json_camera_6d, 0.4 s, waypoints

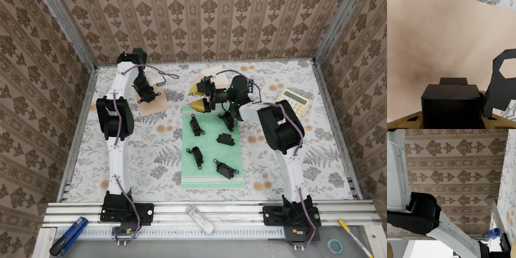R -3 -119 935, -99 10 -6, 0 51 86, 77. L -207 -150 1097, 12 40 91, 53 75 -40, 30. Camera 943, -5 -48 -88
{"right": {"position": [-0.003, -0.119, 0.935], "rotation": [-0.117, -0.857, 0.502, 0.002, 0.505, 0.863], "gripper": 0.077}, "left": {"position": [-0.207, -0.150, 1.097], "rotation": [0.841, -0.527, 0.121, 0.527, 0.748, -0.403], "gripper": 0.030}}

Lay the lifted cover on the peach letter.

{"right": {"position": [-0.003, -0.119, 0.935], "rotation": [-0.117, -0.857, 0.503, 0.002, 0.506, 0.863], "gripper": 0.078}, "left": {"position": [-0.205, -0.134, 1.106], "rotation": [0.825, -0.541, 0.161, 0.552, 0.712, -0.435], "gripper": 0.000}}
